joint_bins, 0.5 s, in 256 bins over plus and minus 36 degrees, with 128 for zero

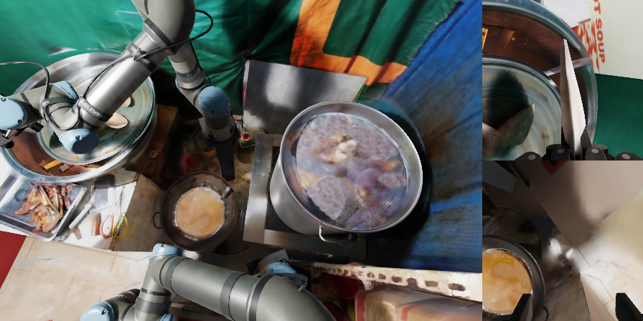R joints 240 -88 127 -130 -92 -146, -428 -242 832, 1 0 -100, -90 -43 -1, 76. L joints 112 -96 -103 -55 46 -27, -642 429 1062, -46 57 -68, -48 49 73, 10. Camera -84 -218 1749, 12 34 -93, 94 -33 0

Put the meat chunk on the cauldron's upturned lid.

128 128 128 128 128 128 222 77 115 95 171 122 135 1
